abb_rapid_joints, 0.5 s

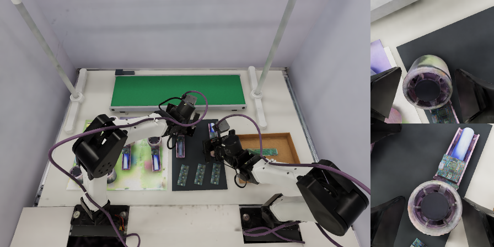R joints 38 78 21 22 9 11, 270 -116 34, 73 38 -57, 42 -90 -6, 79. L joints -44 112 72 -14 -18 -16, 367 25 39, 63 -16 -76, -33 -94 -7, 78. Camera -113 9 851, 52 0 -86, 2 -100 2
T_ROB_R: MoveAbsJ [37.7,77.7,21.3,21.8,8.7,10.6], vmax, fine, tool0;
T_ROB_R: g_MoveTo 78.7;
T_ROB_L: MoveAbsJ [-43.8,111.6,72.3,-14.0,-18.3,-16.2], vmax, fine, tool0;
T_ROB_L: g_MoveTo 78.3;

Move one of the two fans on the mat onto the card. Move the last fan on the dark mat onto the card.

T_ROB_R: MoveAbsJ [37.2,77.6,21.3,22.9,8.7,10.8], vmax, fine, tool0;
T_ROB_R: g_MoveTo 79.3;
T_ROB_L: MoveAbsJ [-43.8,111.5,71.2,-12.4,-18.1,-16.1], vmax, fine, tool0;
T_ROB_L: g_MoveTo 78.9;
